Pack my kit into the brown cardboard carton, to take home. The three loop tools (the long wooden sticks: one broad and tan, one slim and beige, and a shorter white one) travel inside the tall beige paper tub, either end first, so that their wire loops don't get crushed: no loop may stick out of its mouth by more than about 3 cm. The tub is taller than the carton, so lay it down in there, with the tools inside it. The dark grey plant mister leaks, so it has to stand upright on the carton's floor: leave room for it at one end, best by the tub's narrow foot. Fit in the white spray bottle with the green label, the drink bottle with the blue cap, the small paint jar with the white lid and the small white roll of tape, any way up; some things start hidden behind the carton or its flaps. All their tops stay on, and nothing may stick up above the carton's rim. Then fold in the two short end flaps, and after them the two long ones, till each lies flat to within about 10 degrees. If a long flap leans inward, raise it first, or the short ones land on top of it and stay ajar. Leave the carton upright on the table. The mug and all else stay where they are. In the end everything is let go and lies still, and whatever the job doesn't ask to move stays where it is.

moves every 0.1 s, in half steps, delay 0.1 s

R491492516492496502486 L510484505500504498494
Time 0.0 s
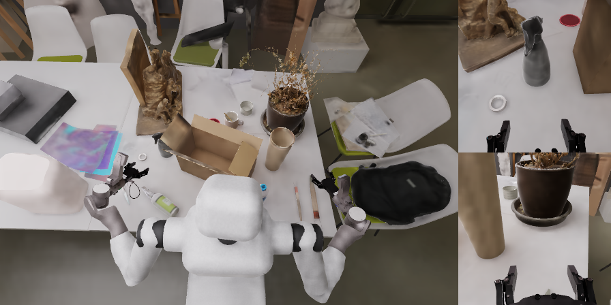C561 R615774371468527591594499533070e585756248 L394772379533556576591503459071e412759262

R484482529486492501486 L522468509498510496494
R478466545484486499473 L531448518500514494483e443472509
R475464551482484501479 L535440520500516494486e433462511
R475460551486484501489 L531450514496516498492
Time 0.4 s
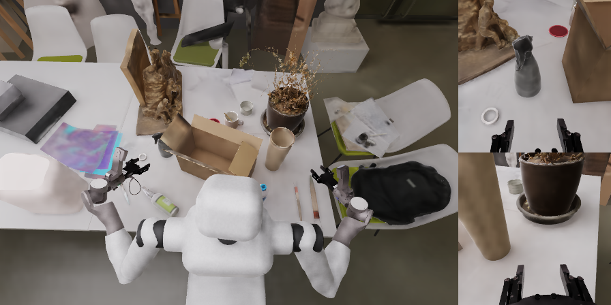C561 R612771377462536585592505539045e593754253 L399764382541554574588499452056e406756264

R475448563486482503488 L541434520496520494484
R474440575482478505490e598448587 L553414529499524490485
R478426583488474505493e599432599 L556406531501526490477e423440552
R482428579490474505500 L559408529498526492484e423430552
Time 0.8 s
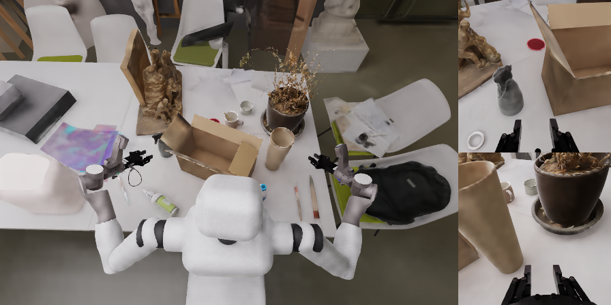C561 R605760390448544574585515551029e608747268 L410749386556552565579492439035e394749273

R472428573490478501500 L563426523498528496480
R460424568492480496500 L577426522502532494487
R451434550495482490500e536434570 L573448514502528496488e464448544
R454444534497486486500e527440549 L566464507504524500494e467448526
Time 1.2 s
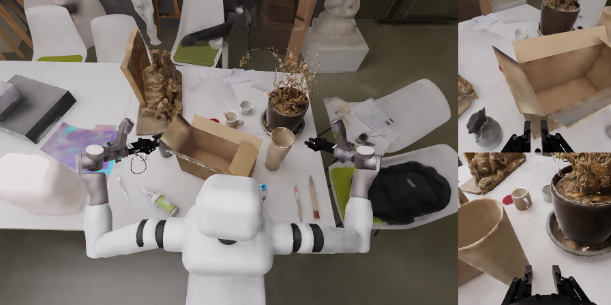C561 R598747403437549560575520563028e620734287 L425733390571548551563487424011e383738284

R455456524495488484500 L562478503504522502500
R469468516498494492500 L538486502504514502500
R465468512499494490500 L542492500504514502496
R451470512495492484500e506468534 L560494497506518502500e481462513
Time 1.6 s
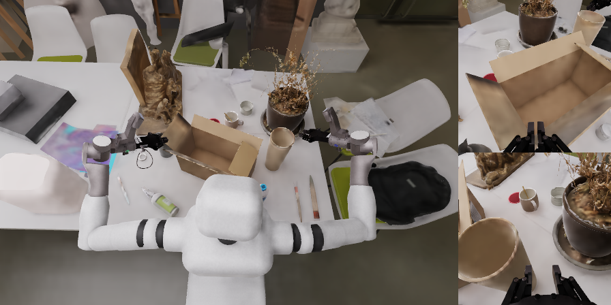C561 R590740407438556554573516567028e623726295 L436728390578547542552490415002e379731289

R439458513499488482500e504462542 L572494494508522502500e479454515
R465470510501494488500 L540504494504514504500
R465476510499494490500 L542506494504514504500
R453478510497492486500 L559506491508518504500
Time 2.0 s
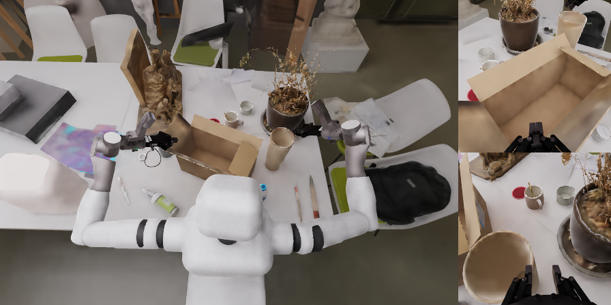C561 R581735409441564549570510570028e623721302 L447728389582546534541494409000e377726292

R441468513499490484500e494466546 L571510488510522505500e499486528
R461476510501492490500e501466528 L546506492506514502500e495482516
R484498505500496494500 L543510490504514504500
R498518504 L559514489506520504500
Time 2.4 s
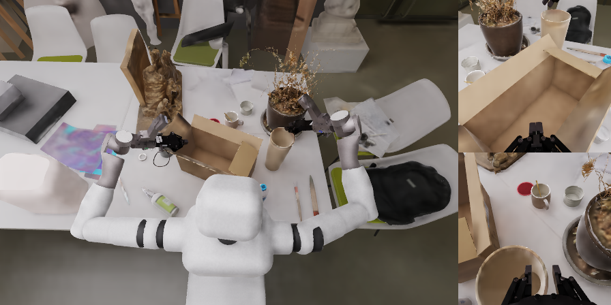C561 R572732411444569545567506574028e622717308 L458729388584547526530499405000e377724297

R496526502 L573516484508524504500
R494520500 L547508490506514502500
R494510498e506486496 L547510488504516502500e507498526
Re508482496 L557520487504520504500e512500539
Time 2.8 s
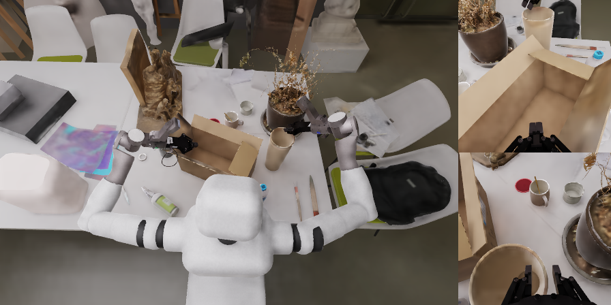C561 R571735411444570545567506574028e622717308 L469732385586548517517504402000e379727303

R506500500 L567526483504524506500
L543514490502516504500
L543516490502514502500
L553528487502520506500e518498539
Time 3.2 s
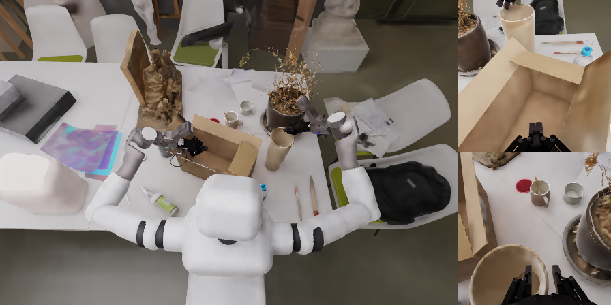C561 R571735411445570545567505574028e623715307 L480737382586551507504507400000e383728311

L565534479500526506500e523496549
Re506484498 L537520490502514504500
Re506482496 L533520490502512504500
R506498500 L537526490502516506500
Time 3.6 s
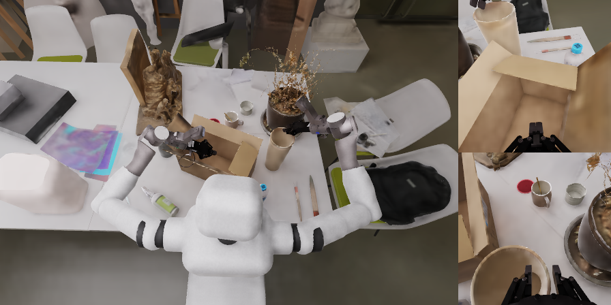C561 R571735411444570545567506574028e623714307 L489742380584554496491508401000e387728318

L541524486498516504500e518488535
L532518492500512504500e509480528
L520518495502510506500
L512510497
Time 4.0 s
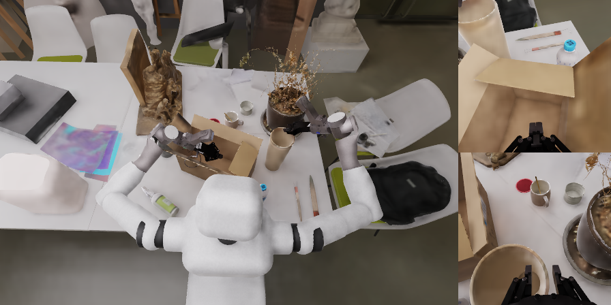C561 R571735411445570545567506574028e624714307 L496747377581557488481507402000e390726324

L512508497500504500500
L512510497500504502500e501482514
L512510497498506502500e499476516
L506510500
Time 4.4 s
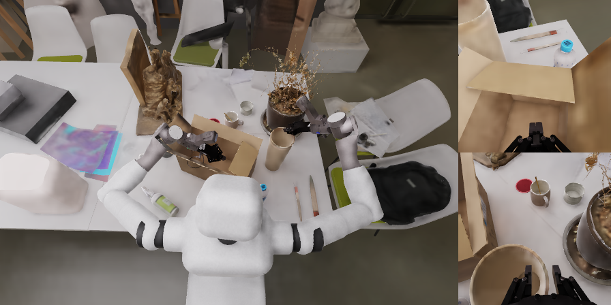C561 R571735411445570545567506574028e624713307 L499749376580558485477507403000e391725326

Re504486498 L506508500500502502500
Re504486498 L510506497500504502500
L510506499e501482512
L508506498500504502500e497478510
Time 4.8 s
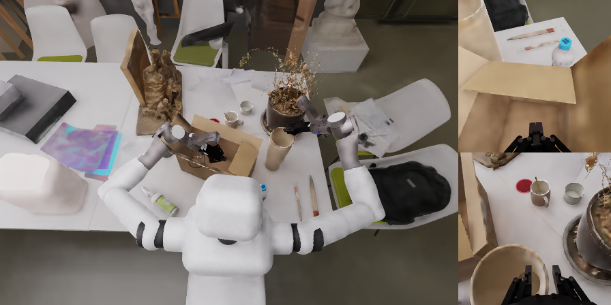C561 R572735411445570545567505574028e624712306 L501750376579559483474506403000e392724328

R496504500 L500506502
R498502500
hold
hold
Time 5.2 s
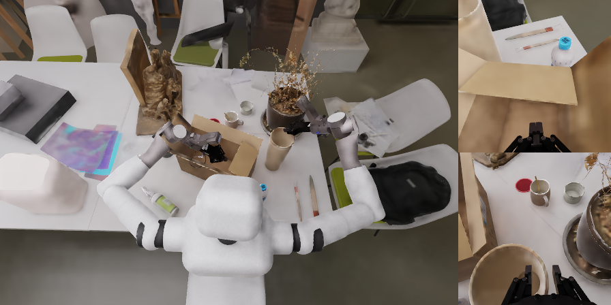C561 R571735411445570545567506574028e624712306 L501751376578560482473506404000e392721329

hold
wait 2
R502516500 L516508491
R504530500 L533516484
R502542498 L549526475
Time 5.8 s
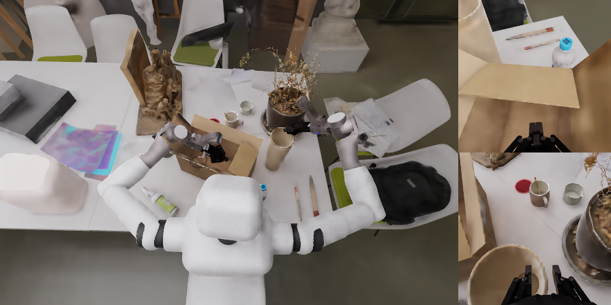C561 R572737412445570545567505574028e624712306 L503752375578560482474506404000e392722330

R500542498 L556530471
R502526500498498500485 L547498472
R502510502498498500485 L535464478
R500502504500500500478 L531444488504502500500
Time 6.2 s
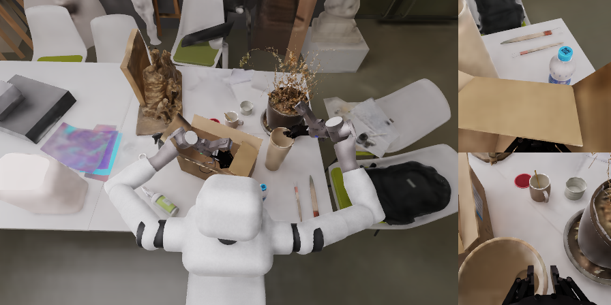C561 R572743412445570545567506574019e624713305 L512754370578560481473505404000e396724332

R496500500500500500485 L531442488
R496502500500500500495 L537448484504502500500
R496502498500500500495 L543456482502502502500e526480531
R498500498500500500495 L551466477502504502500e532484532
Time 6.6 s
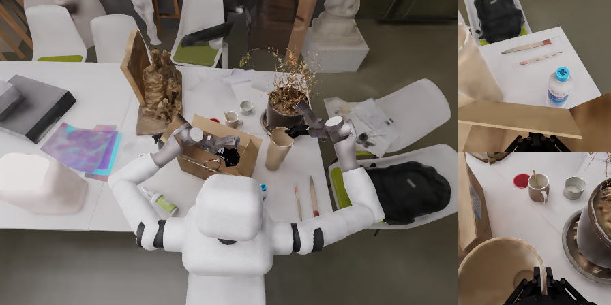C561 R572743412445570545567505574006e624713305 L519744367577561481472506404000e400722337

R498500498 L553478477
R498482500 L555492473502504502500
R500462500 L556502471
R500446502 L553516473502504502500
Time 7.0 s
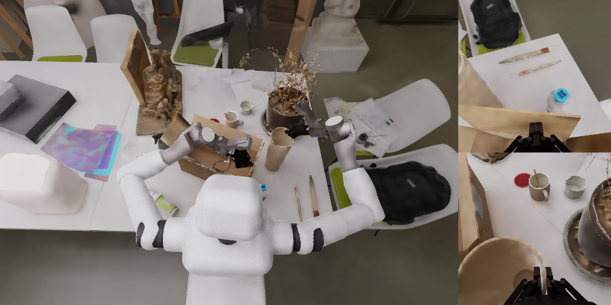C561 R572741412445571544567506574006e624713306 L530740363576562481470506405000e408721343

R500444504 L551524473
R500464504 L517492487500502502514
R500484504 L480456499500502502505
L473446513e488482501
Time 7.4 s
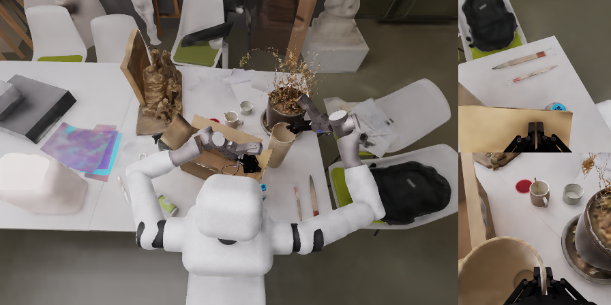C561 R572733412445570545567506574006e624711307 L536740358574564478468506406005e413721345

L460460500e474492491
L445470483498500500507
L435474479498502500508
L458484490500500500506
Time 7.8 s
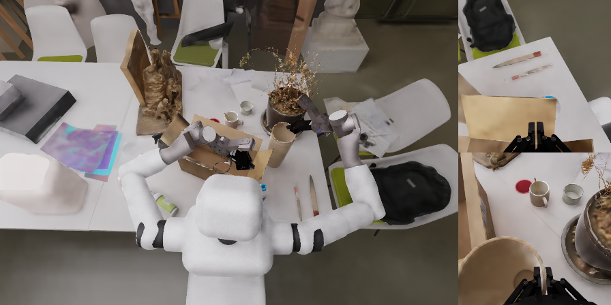C561 R572733412445570545567505574006e624711307 L527732356574564478467506406004e407718343

Re504488498 L459484486500500500509
Re504486498 L445482475498502500509
R504498500 L435480477498502500505e442472463
L459488486e459472476
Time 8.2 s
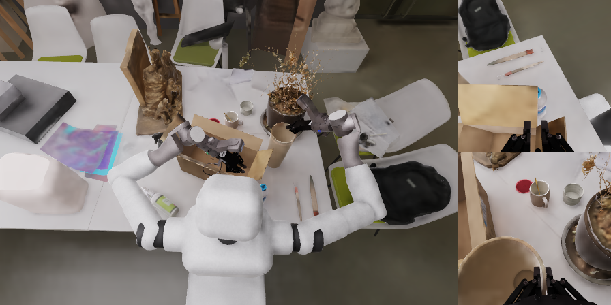C561 R572733412445570545567505574006e624710307 L517728352574563475465504406015e399716338

L455492488502500502508
L441490477500502502508
L431486478500502500505
L457490488
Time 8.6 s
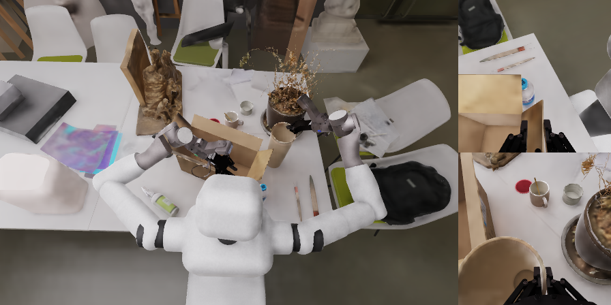C561 R572733412445570545567506574006e624709307 L507726348573563474463504407022e390712331

L456502490502500500506
L441508481502502498506e449476435
L429510482e444470417
L452510492502498500500
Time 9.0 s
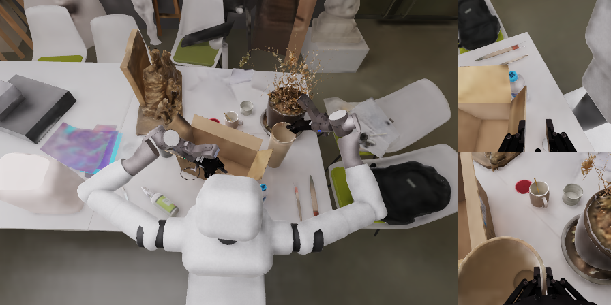C561 R572733412445570545567505574006e625709307 L496726344573562473462505408028e381709320

L456518494504500498500
L444530491506500496500
L432536492506498496500
Re502488500 L456524494
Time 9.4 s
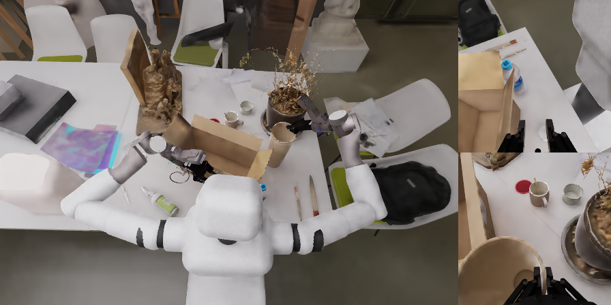C561 R572733412445570545567505574006e625709307 L485730342575562475461510408028e375705307

Re502488498 L462532498502498498500
L454544498506500494500
L444554501506498496500
L462536500
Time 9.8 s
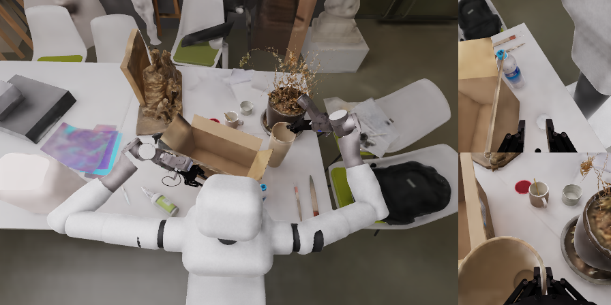C561 R572733412445570545567505574006e625708307 L476736342577560478461516410028e371701295

L464536502502498498500
L456546504506500494500
L446556503506498496500
L464538500
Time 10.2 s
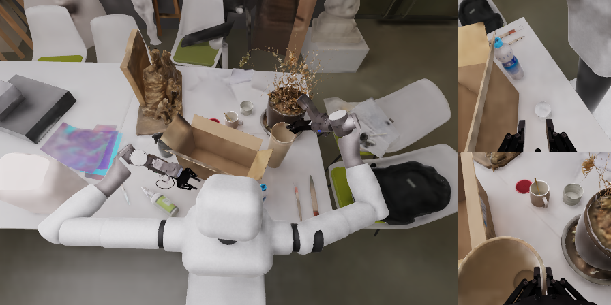C561 R572733412445570545567506574006e625708307 L468745342578559480461522411028e370697288

L462536500502498500500
L450542503506502500500
L440550503506502502500
L462532502
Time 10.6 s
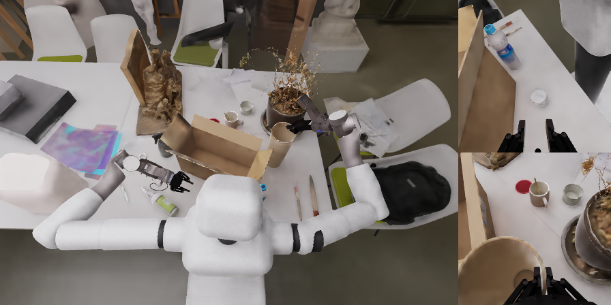C561 R572733412445570545567505574006e625708307 L459753343578559482459526413028e370694284

L460530502504500504500
L446538501508504506500
L436544503506504508500
L460528502
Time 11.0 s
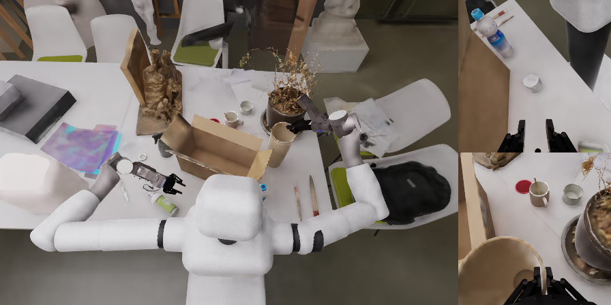C561 R572733412445570545567505574006e625708307 L450760343576563482456529415028e370693283

L458526502504502506500
L444534499505508510500
L434538501505508514500
Re502488500 L458524502504504508500
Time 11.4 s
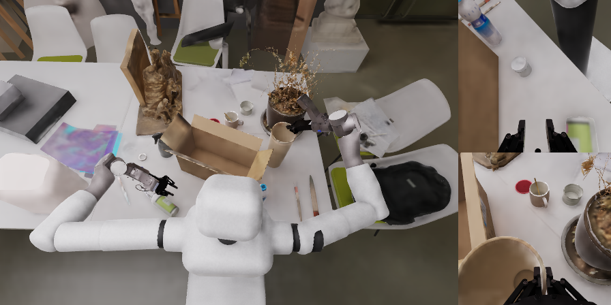C561 R572733412445570545567505574006e625708306 L439766343571568481450530419028e370693283

Re502488500 L458522500504504508500
L442530499505508514500
L434532503507510518500
L458518502505506512500
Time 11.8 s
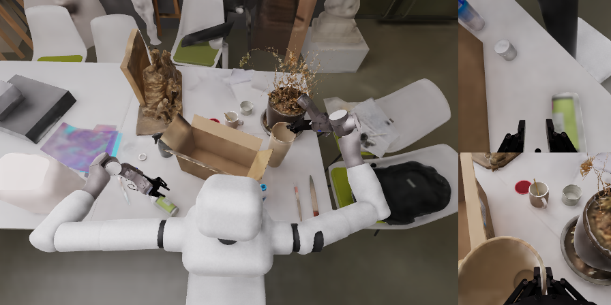C561 R572733412445570545567505574006e625707306 L428772344563575480443528423028e370693283

L460516502505506510500
L442524503507510516500
L432528504507510520500e500490506
L458516504503506512500e500490506
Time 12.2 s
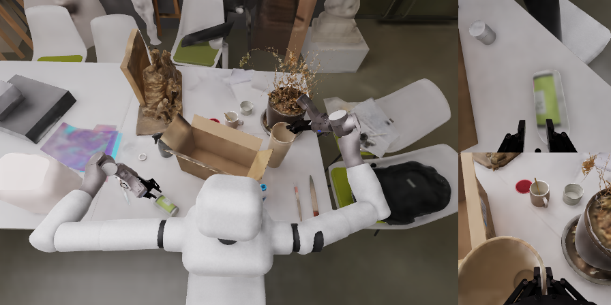C561 R572733412445570545567506574006e625707306 L417777344553582480435525428028e370693283

L458518500503506512500
L440528499505510516500
L432528500507510518500
L458518502505506512500
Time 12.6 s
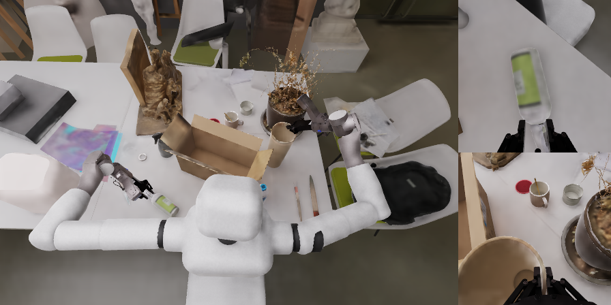C561 R572733412445570545567505574006e625706306 L406781344542589480427520434028e370692284

L460516500503506510500
L442524501505508516500
L434528503507510518500
L460516502505506510500
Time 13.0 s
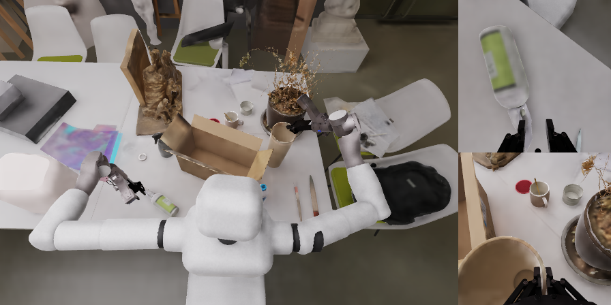C561 R572733412445570545567505574006e625706306 L395786345530593482421514440028e370692284

L460516502505506510500
L442524501507510516500
L434528501507510518500
L458516500503504510500
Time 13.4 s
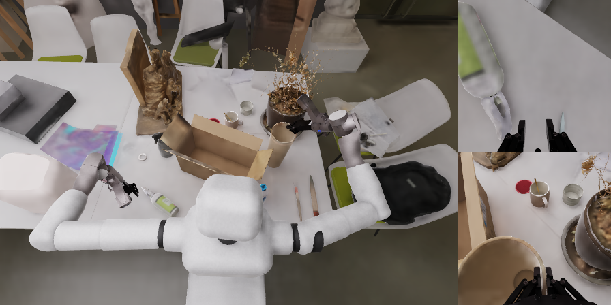C561 R572733412445570545567505574006e625706306 L384791345519597485416508446028e370692284

L466518500502504508500
L460526502505506510500
L466526500504506508500
L472520499502504508500
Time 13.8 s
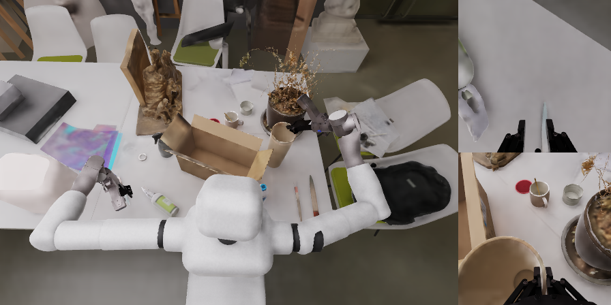C561 R572733412445570545567505574006e625706306 L375796345511599487413503450028e370693284

Re502490500 L480516501504502506500
Re502488500 L490518499
L496518498
L498516498
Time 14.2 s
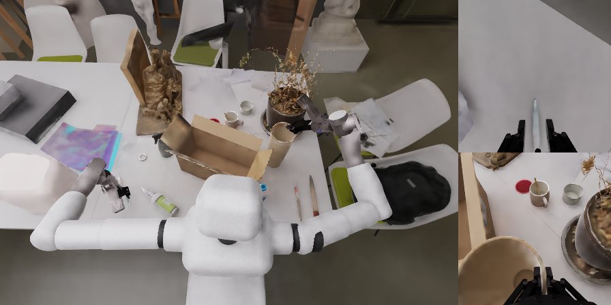C561 R572733412445570545567505574006e626705306 L371799346507599489413500451028e370693284

L498514498
L498514498
L500514498
L500512498
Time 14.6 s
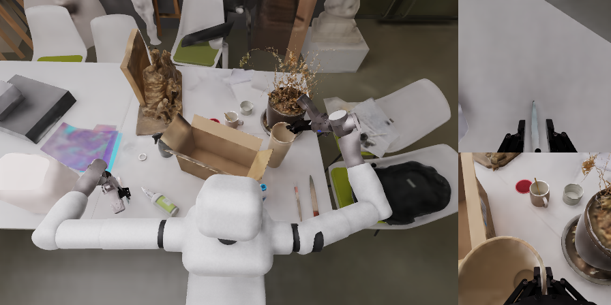C561 R572733412445570545567505574006e626705306 L371802346507599489413500451028e370695285

L498512498500502500500
L498508498
L502504498
hold
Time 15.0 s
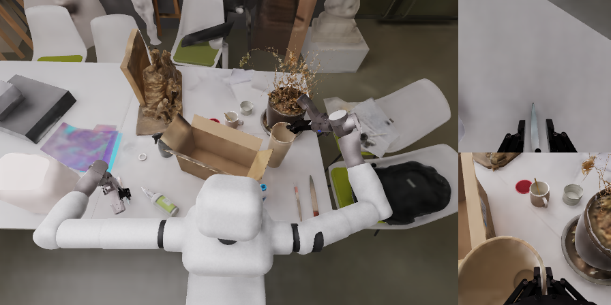C561 R572733412445570545567505574006e626705306 L371803346507599489412500452028e370695286

hold
R500480506
R497460510
R491428518
R489406523502502500495
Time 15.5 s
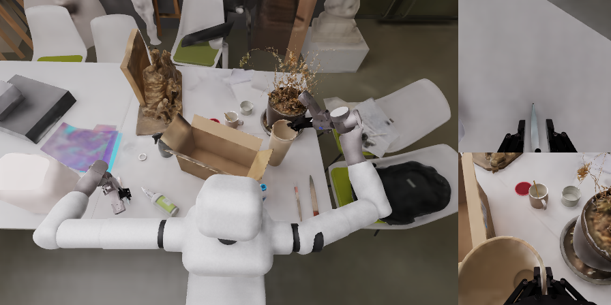C561 R572728413445571545567506574006e625703308 L371804345507599489412500452028e370695286

R487390527
R487386527502502498495
R486386529
R484384529504502500495
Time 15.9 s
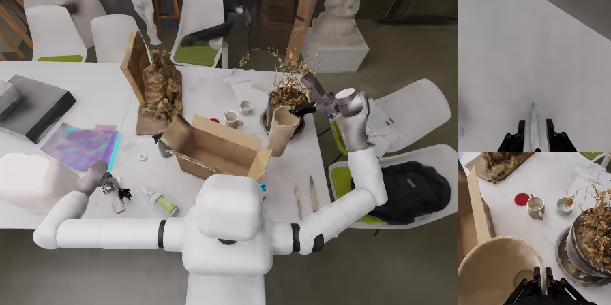C561 R571708418447571545569506572006e620695317 L371804345507599488412500452028e370695286

R481386525
R477388523e460414530
R457394520e455412528
R445400515502498498495
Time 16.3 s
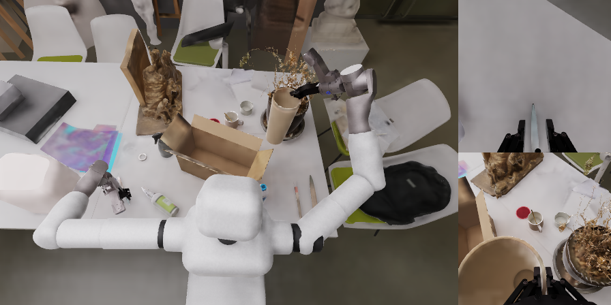C561 R567686423447571547570505572006e613682325 L371804345507599488412500452028e370695286

R432426506502492498495
R434452503502492498495
R434464499500492498495
R430474494500492500495
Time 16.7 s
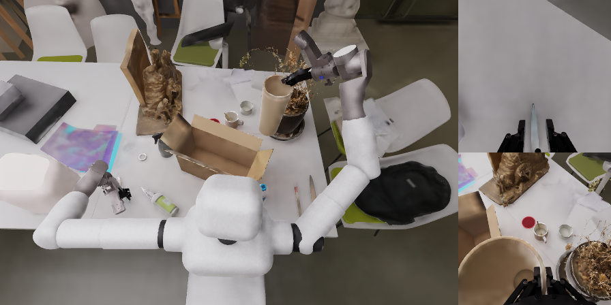C561 R554672424445570545566504575006e604671330 L371804345507599488412500452028e370695286

R426480492500492500495
R424486492500490500495e470472508
R450492495500492498495e480472499
R462498496500494496495
